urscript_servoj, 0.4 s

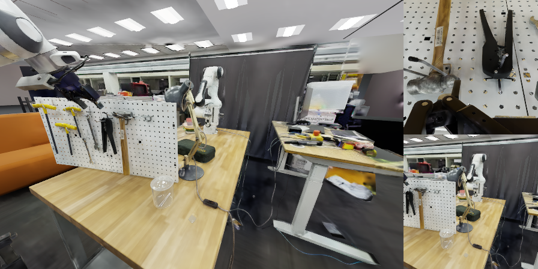R joints 19 -9 9 -141 -30 162 38, 513 272 378, 53 9 -85, -25 97 -5, 87. Camera 244 -422 451, 83 46 -30, 49 -87 2
servoj([0.3310, -0.1539, 0.1599, -2.4610, -0.5200, 2.8274, 0.6583])
rq_move(1)

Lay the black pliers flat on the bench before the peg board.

servoj([0.3646, -0.1155, 0.1342, -2.4529, -0.5663, 2.8774, 0.6885])
